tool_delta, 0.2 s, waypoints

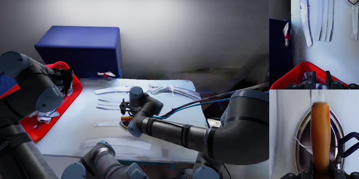R 14 855 416, 0 100 -1, -1 1 100, 28. L -339 515 430, 1 88 47, -2 47 -88, 20. Camera 953, 1 78 62, 100 -1 0

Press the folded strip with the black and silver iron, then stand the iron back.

R527501470500501500472 L499500500500500500499
